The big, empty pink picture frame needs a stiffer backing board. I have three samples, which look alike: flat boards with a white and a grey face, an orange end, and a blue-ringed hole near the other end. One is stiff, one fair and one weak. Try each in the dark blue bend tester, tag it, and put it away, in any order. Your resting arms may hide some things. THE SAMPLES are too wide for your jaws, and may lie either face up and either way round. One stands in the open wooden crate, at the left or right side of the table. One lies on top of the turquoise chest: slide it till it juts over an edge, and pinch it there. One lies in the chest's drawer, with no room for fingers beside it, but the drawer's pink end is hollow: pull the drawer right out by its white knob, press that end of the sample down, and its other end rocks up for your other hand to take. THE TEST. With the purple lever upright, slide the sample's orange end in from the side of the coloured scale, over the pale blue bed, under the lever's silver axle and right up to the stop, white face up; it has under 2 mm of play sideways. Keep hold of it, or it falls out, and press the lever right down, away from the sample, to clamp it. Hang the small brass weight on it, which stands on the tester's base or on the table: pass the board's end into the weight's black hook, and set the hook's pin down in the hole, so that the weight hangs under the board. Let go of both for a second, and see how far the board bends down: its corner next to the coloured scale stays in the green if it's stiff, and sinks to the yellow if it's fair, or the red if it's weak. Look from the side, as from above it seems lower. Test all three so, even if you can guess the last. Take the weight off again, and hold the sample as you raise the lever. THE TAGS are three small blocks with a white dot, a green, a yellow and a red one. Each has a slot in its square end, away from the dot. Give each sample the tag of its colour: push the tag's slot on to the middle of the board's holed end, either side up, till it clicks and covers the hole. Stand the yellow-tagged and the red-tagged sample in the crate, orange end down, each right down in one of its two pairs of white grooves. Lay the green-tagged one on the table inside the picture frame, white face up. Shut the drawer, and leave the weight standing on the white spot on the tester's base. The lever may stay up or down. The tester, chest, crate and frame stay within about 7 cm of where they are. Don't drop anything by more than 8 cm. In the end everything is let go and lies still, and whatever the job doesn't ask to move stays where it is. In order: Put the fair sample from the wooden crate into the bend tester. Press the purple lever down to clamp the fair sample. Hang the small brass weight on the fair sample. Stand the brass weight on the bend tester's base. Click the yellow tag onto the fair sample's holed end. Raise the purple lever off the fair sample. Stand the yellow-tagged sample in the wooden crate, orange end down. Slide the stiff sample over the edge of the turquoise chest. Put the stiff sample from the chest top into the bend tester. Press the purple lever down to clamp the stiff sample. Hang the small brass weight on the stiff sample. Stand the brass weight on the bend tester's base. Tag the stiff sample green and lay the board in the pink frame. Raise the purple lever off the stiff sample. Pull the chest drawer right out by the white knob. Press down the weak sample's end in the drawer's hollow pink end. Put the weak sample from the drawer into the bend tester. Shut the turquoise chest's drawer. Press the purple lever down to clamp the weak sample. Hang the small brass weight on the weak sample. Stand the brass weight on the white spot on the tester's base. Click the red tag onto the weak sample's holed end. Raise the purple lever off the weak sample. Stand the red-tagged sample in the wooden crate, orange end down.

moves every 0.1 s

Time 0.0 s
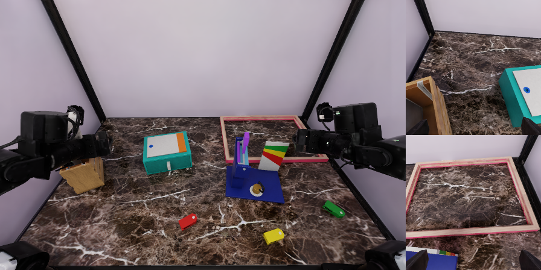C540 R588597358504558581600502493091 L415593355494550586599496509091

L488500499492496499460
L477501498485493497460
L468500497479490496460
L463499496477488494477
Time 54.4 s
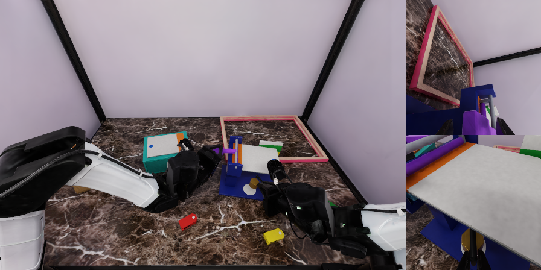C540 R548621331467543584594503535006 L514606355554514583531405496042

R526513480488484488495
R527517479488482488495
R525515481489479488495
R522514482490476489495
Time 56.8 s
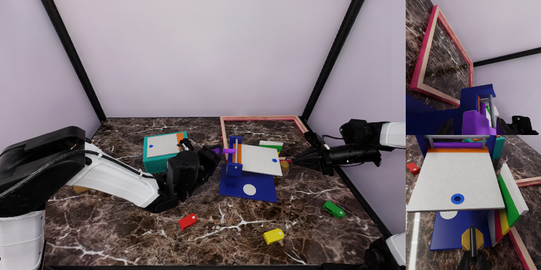C540 R576612348416549524524494597006 L514606355554514583531405496042

R482482487496491511495
R486485485495495511495
R488486487495497510495
R488486489496497510495
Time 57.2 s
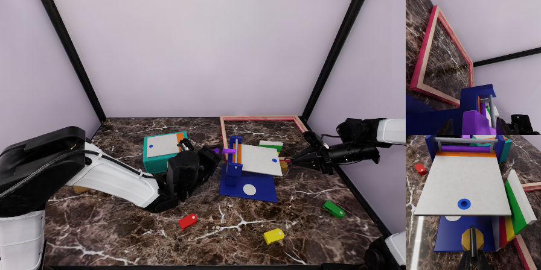C540 R575611346415549520521495598006 L514606355554514583531405496042

R488486490496497510495
R489486492497498510495
R492488494498499508495
R495491497499500506495
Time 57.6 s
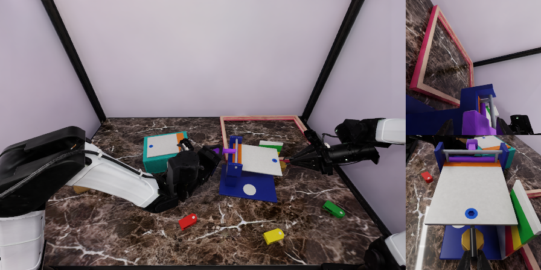C540 R572609345412544518519498598006 L514606355554514583531405496042

R497494499499500504495
R499496499
hold
hold
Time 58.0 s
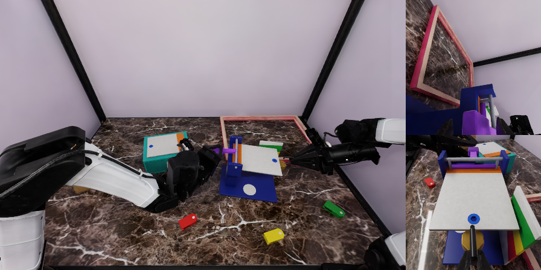C540 R571608344410541517519500598006 L514606355554514583531405496042

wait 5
R497503500501501498495
R493505499501502498495
R493505499501502498495
R492507498500502498495
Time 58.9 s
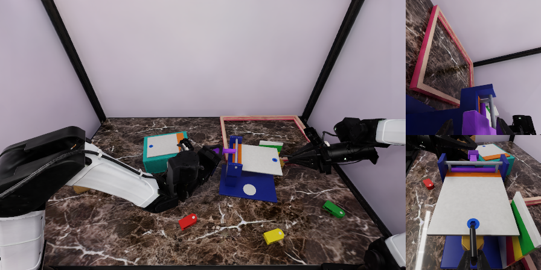C540 R570606344411541518519498598006 L514606355554514583531405496042

R493508500498503498495
R493510500497503498495
R492509500497503498495
R493508501498503498495
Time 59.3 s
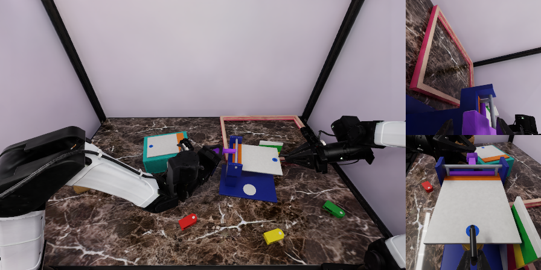C540 R567606345410540519520499598006 L514606355554514583531405496042

R493508501498504497495
R495509500499503497495
R496507500500502498495
R496506500
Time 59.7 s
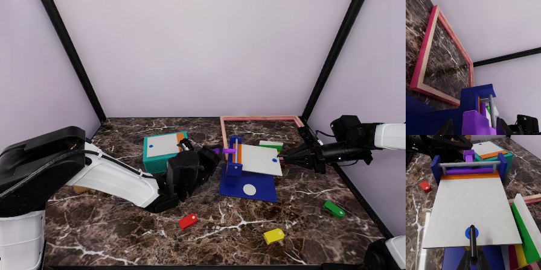C540 R567607345412543520523502597006 L514606355554514583531405496042

R496505500
R496505500
R496505500503500499495
R496504500503499499495
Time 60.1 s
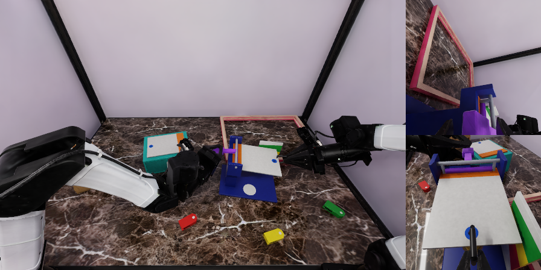C540 R567608345412543521524502597006 L514606355554514583531405496042

R496502500
R497501500
R497501500
R497500499
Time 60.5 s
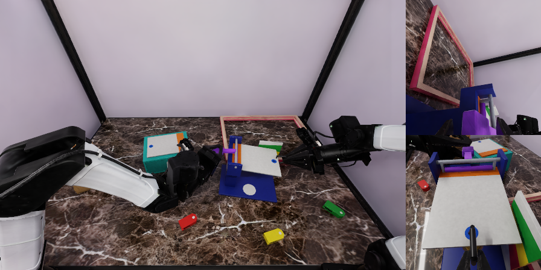C540 R566608345412544521524501597006 L514606355554514583531405496042

R497500499
R502500501502500501495
R505499503
R506499503
R506500502
R504501500
R501502500501499500495
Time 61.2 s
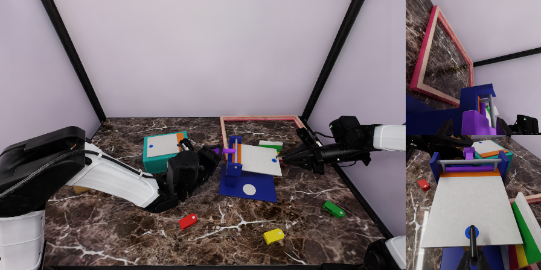C540 R566608345412543520522499597006 L514606355554514583531405496042

R499502500
R496502499
R496502500
R497503500
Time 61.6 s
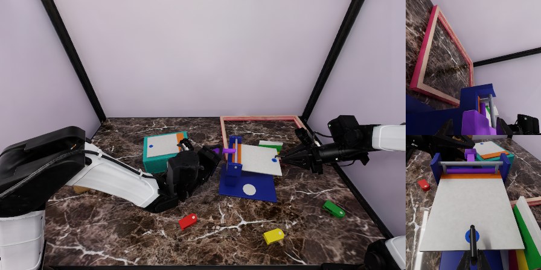C540 R565608346412543520521498598006 L514606355554514583531405496042

R500504499
R502504499
R502504498
R502504498
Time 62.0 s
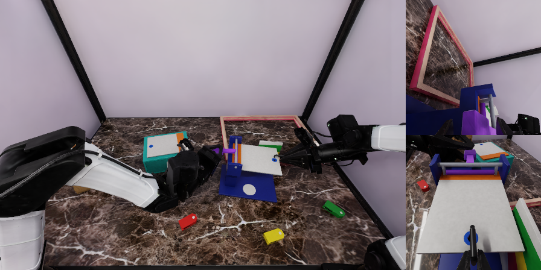C540 R565608346412543520521498598006 L514606355554514583531405496042

R502504498
R502504498
R502503499
R502502500
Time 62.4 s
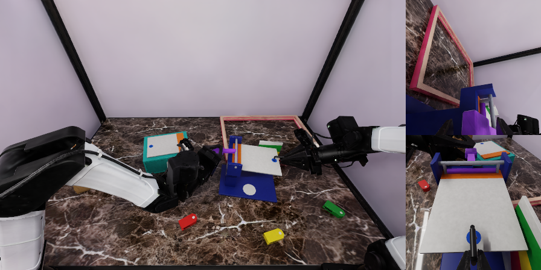C540 R565608345412543520522499598006 L514606355554514583531405496042

R502501500
R502501500
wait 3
R502502501
R503502501499501500495
R502502501
R502502501
R502502501
R502502501
R502502501
R502502501
R501502501
hold
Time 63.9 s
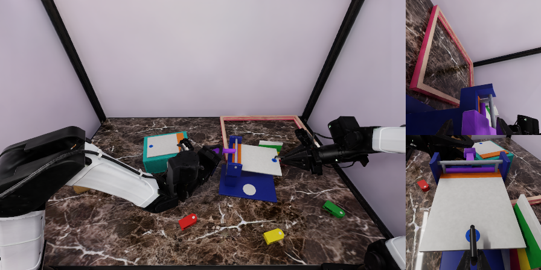C540 R565608345412543521522499597006 L514606355554514583531405496042

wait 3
R500507500
R500512500498500500495
R499512500
R499512501
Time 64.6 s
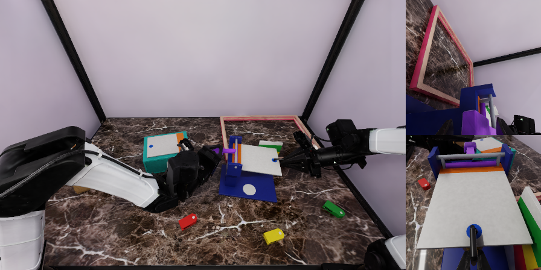C540 R565611345412543520522502597006 L514606355554514583531405496042

R499510502
R499508501
R499508501502501499495
R499508502
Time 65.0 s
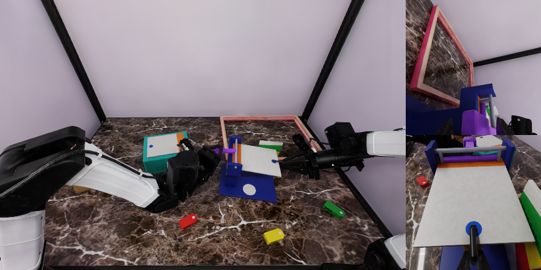C540 R565614345412543520523501597006 L514606355554514583531405496042

R499509502
R498509502
R498508502
R498506501
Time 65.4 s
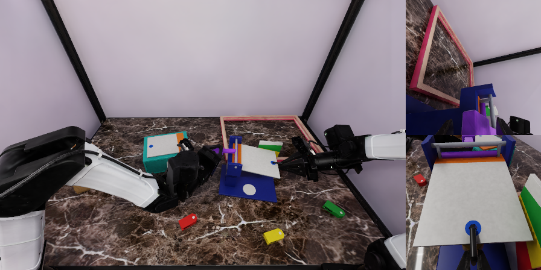C540 R565616345412543521523500597006 L514606355554514583531405496042

R498504501
R498503501
R498503500
R498503500
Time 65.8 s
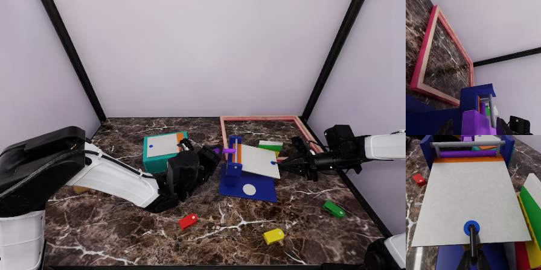C540 R565616345412542522524500597006 L514606355554514583531405496042

R499503500
R499503500
R499502500
hold
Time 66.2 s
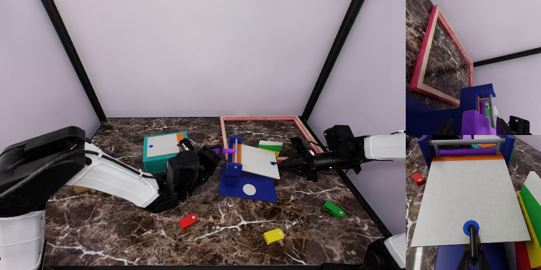C540 R565617346412543522524500597006 L514606355554514583531405496042

hold
hold
hold
hold
R500500500500500501540
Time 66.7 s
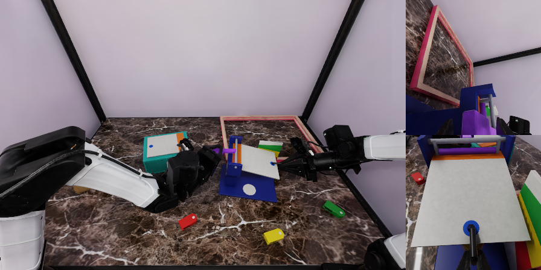C540 R565617346413544522524500597008 L514606355554514583531405496042

R500500500500500501540
R500500500500499501533
hold
hold
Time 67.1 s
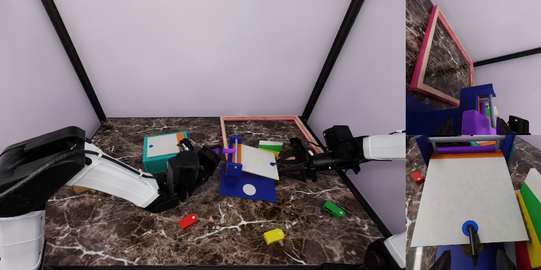C540 R565618346413544522524500597044 L514606355554514583531405496042

R500498499
R500497499
R503496498
R505494498
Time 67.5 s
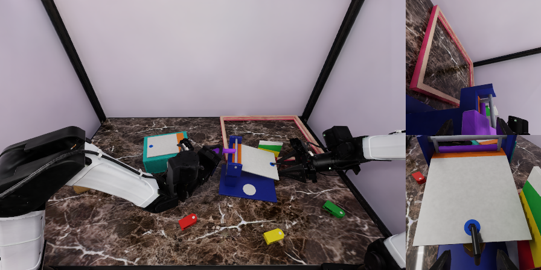C540 R565618345412544520523501597044 L514606355554514583531405496042

R507493499
R510491501
R509490503
R506490504503500501500
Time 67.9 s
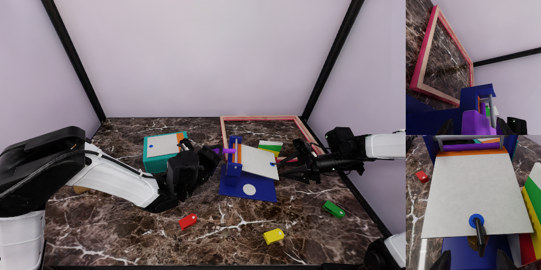C540 R567618344412544520523502597044 L514606355554514583531405496042

R503492504
R503493504
R503492505503501501500
R503492506503501501500
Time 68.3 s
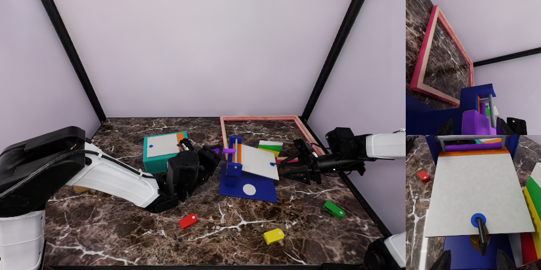C540 R567617343412544519523502597044 L514606355554514583531405496042

R502493506503501500500
R501494505
R501496502
R500497501
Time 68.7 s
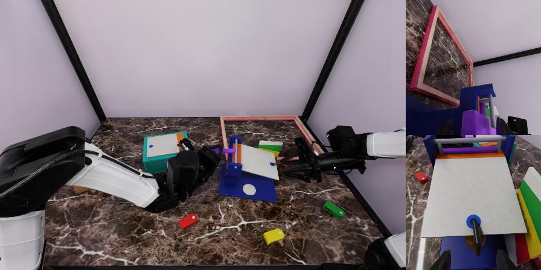C540 R567616344412543520523501597044 L514606355554514583531405496042

R500498501
R500498501
hold
hold
hold
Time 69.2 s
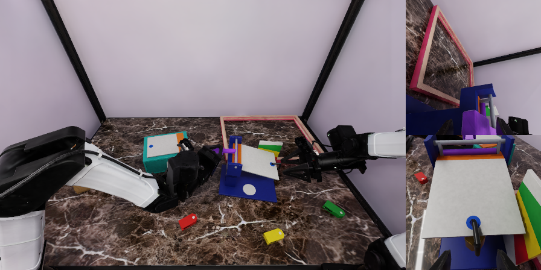C540 R567616345412543521523500597044 L514606355554514583531405496042

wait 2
R498502501500497498500
R495503501499494496500
R493506500498491494500
R492512498496488493500
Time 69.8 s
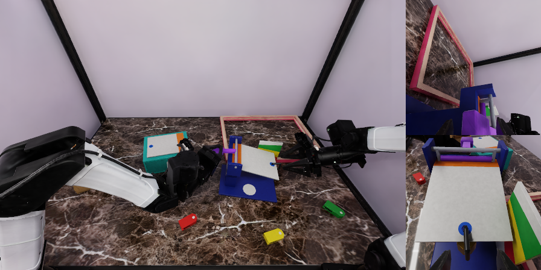C540 R567613348412543520520496598044 L514606355554514583531405496042

R491518495494487491500
R493518492493489492500
R496516490494492493500
R498515488494495495500
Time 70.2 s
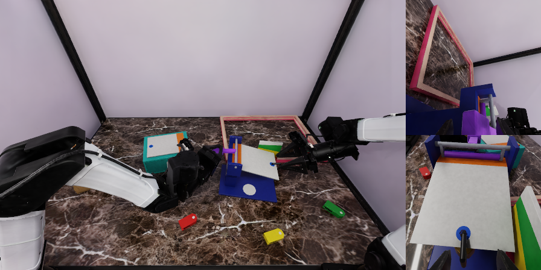C540 R565614348413547512511496599044 L514606355554514583531405496042

R499515489495497495500
R499514491495497496500
R499514492495498496500
R499512493496498497500
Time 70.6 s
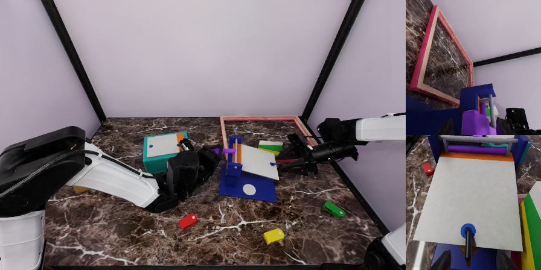C540 R565616347414549509509498600044 L514606355554514583531405496042

R499508496497499498500
R500504497
R500502498
hold
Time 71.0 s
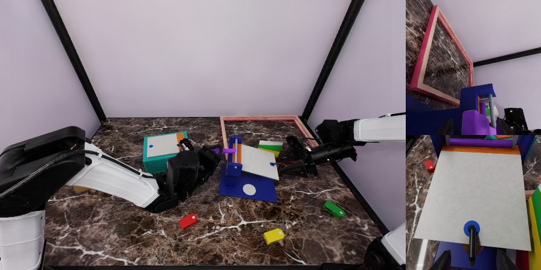C540 R565617346414551508508499600044 L514606355554514583531405496042

hold
hold
R500500500500500500460
R500500500500500500460
R500500500500500500470
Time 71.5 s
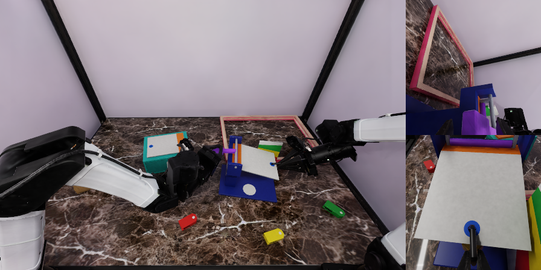C540 R565617346414551508508499600005 L514606355554514583531405496042

R500500500500500500495
R500500500500500500495
R500500500500500500495
R502493501501501506495
R505486502502501511495
R504479501502501511495
R502473500501500509495
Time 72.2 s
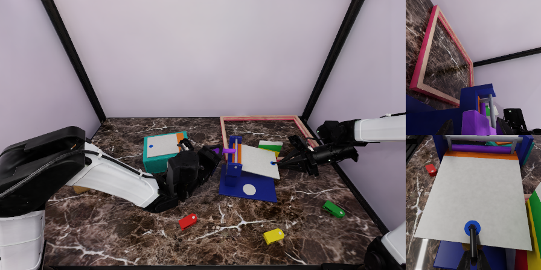C540 R565616346412547508508499600006 L514606355554514583531405496042

R500471500501500506495
R500468500501500504495
R500472500502500504495
R500475501502500504495
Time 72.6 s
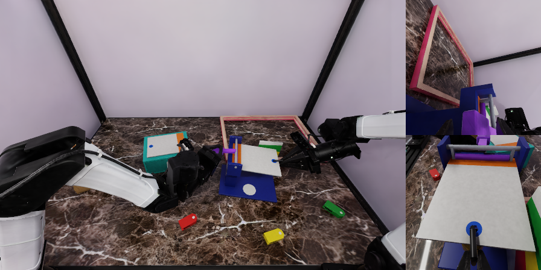C540 R565613346412547506507501600006 L514606355554514583531405496042

R500478501503501504495
R500480501503501504495
R500481501503501504495
R500482501503501504495
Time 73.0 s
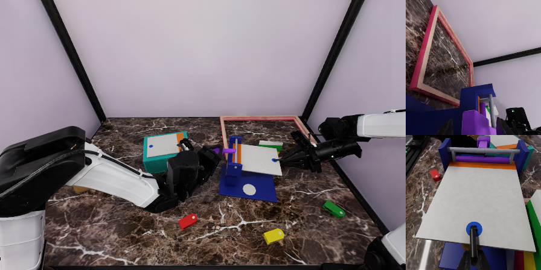C540 R565612346412547506507500600006 L514606355554514583531405496042

R500483501502501504495
R499486501501501504495
R499490501500501503495
R499494501
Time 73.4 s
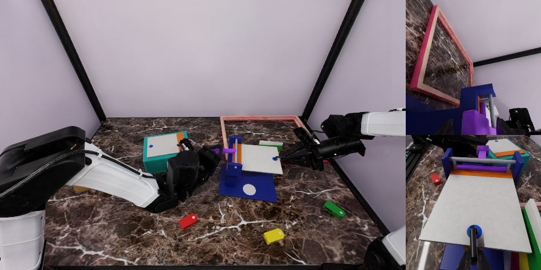C540 R565608345411545507508499600006 L514606355554514583531405496042

R499497502
R500500503
R500501504
R501502503
R501502503
R500502503
R500502502
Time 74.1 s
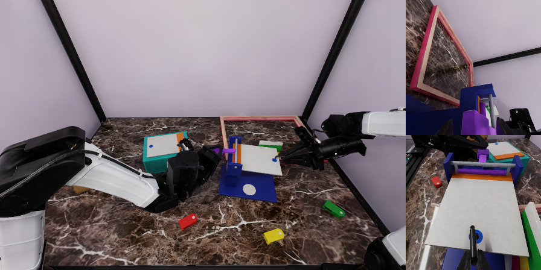C540 R565607345410544507508500600006 L514606355554514583531405496042

R500502502
R500502501
R500502501
hold
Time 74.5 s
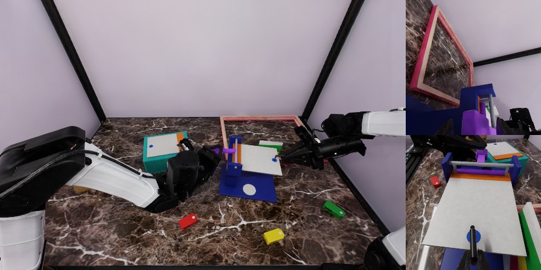C540 R565607346410543508508499600006 L514606355554514583531405496042

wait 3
R500502499
R510505495500508500495
R519508491499516499495
R528508488499524499495
R530505487500527499495
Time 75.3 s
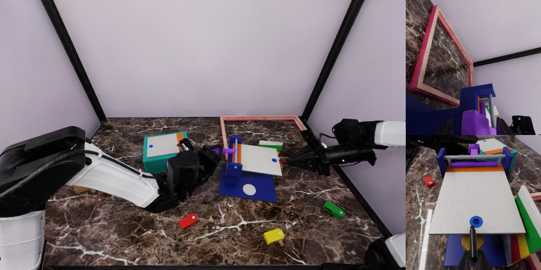C540 R570608343412543521523500597006 L514606355554514583531405496042

R528515493501527498495
R526530495499526497495
R523544495497525497495
R522548495498525496495
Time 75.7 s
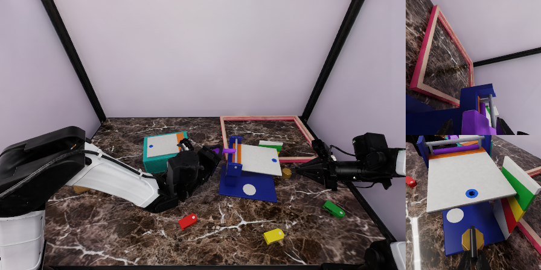C540 R577615338419544540545502589006 L514606355554514583531405496042

R517534500501519496495
R516528500503518496495
R516522502505517496495
R516525497504517497495
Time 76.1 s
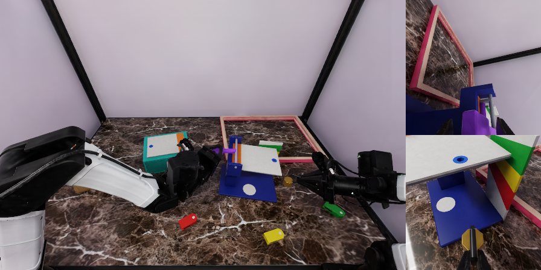C540 R580624336427545551559503581006 L514606355554514583531405496042

R514524496503516497495
R513519499504514497495
R511515501504512497495
R510512501505510497495
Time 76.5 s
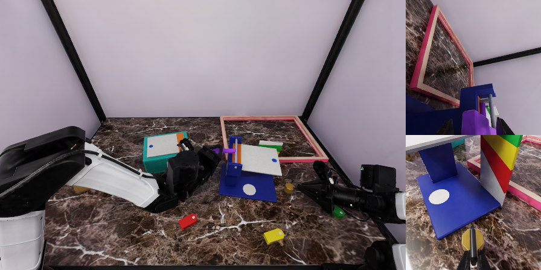C540 R582629334432544558567504575006 L514606355554514583531405496042

R509510502504508497495
R508512502503506497495
R507514502502505497495
R506516501502504497495
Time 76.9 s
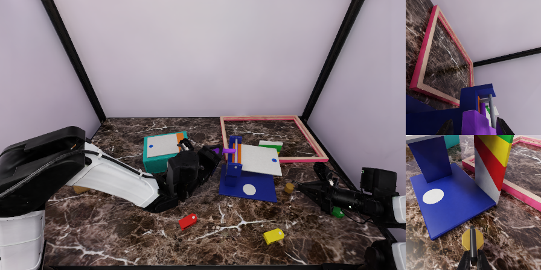C540 R583631335434543561569503573006 L514606355554514583531405496042

R505514500503504497495
R505510500503503496495
R504506500503503496495
R504504500503503496495
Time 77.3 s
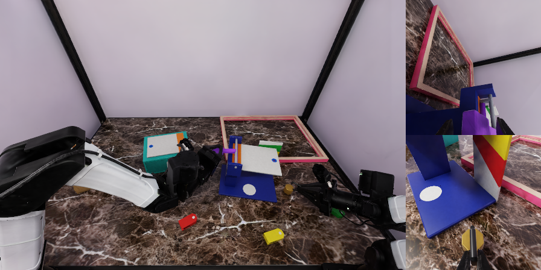C540 R583633335434542562569502572006 L514606355554514583531405496042

R504504499502503497495
R504505498501503497495
R504506498501503497495
R503506498500503497495
